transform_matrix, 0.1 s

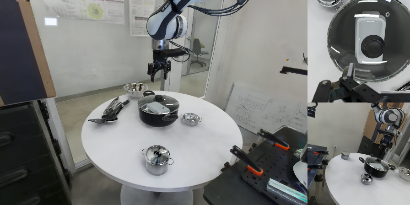R 683 72 245, -2 0 -100, -10 99 0, 81. Camera 45 542 509, 74 -51 -45, -55 -83 2
matrix: -0.994 -0.104 -0.020 0.683 -0.104 0.995 -0.004 0.072 0.020 -0.001 -1.000 0.245; gripper: 0.081

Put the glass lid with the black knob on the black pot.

matrix: -0.995 -0.099 -0.020 0.683 -0.099 0.995 -0.014 0.071 0.022 -0.012 -1.000 0.248; gripper: 0.082
